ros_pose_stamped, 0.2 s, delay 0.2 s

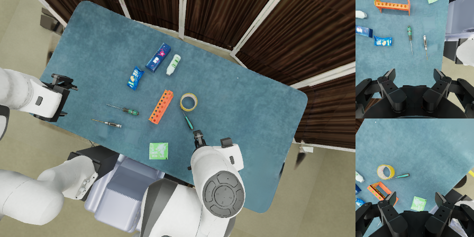R 358 -233 292, 10 0 -100, -79 -61 -8, 85. L 337 253 324, 3 1 -100, -100 1 -3, 85. Camera 399 -120 888, 5 1 -100, 39 -92 1
right_pose: {position: {x: 0.3579, y: -0.2334, z: 0.2925}, orientation: {x: -0.896, y: 0.441, z: -0.043, w: 0.022}}
right_gripper: {position: 0.0850}
left_pose: {position: {x: 0.3373, y: 0.2526, z: 0.3235}, orientation: {x: -0.703, y: 0.711, z: -0.009, w: 0.015}}
left_gripper: {position: 0.0850}

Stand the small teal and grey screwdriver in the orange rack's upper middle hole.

right_pose: {position: {x: 0.3755, y: -0.2283, z: 0.2582}, orientation: {x: -0.963, y: 0.260, z: -0.064, w: 0.029}}
